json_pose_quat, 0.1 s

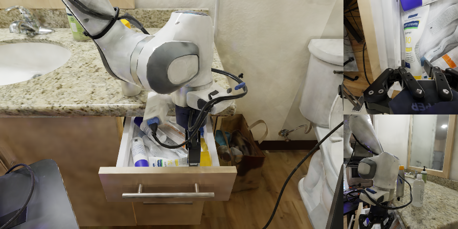R 583 -54 -89, -7 -20 -98, 54 82 -20, 48. Camera 330 -342 386, 42 63 -65, 84 -55 0
{"arm": {"position": [0.583, -0.054, -0.089], "rotation": [0.007, -0.284, -0.953, 0.105], "gripper": 0.048}}

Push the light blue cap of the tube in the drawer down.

{"arm": {"position": [0.584, -0.054, -0.090], "rotation": [0.006, -0.283, -0.954, 0.102]}}
